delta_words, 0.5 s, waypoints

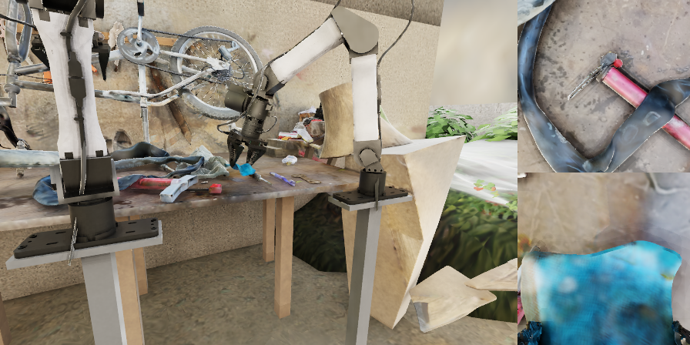R -55 141 749, -32 95 4, 76 23 60, 57. L -424 -96 637, -18 88 45, 92 -2 40, 94. Camera 207, 0 22 98, 100 0 0

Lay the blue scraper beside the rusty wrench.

R right 200 up 21 away 68 cw 10 close 41 L right 0
